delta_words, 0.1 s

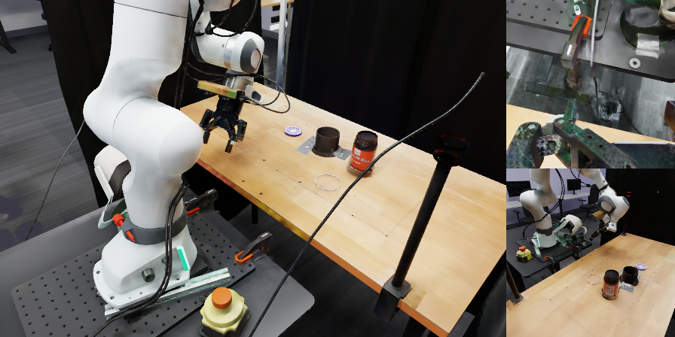R -114 577 911, -33 80 -51, -82 3 58, 88. Camera 674, 0 58 81, 100 0 0

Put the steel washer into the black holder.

R left 35 down 11 away 2 tipaway 1 cw 1 tipleft 2 close 1
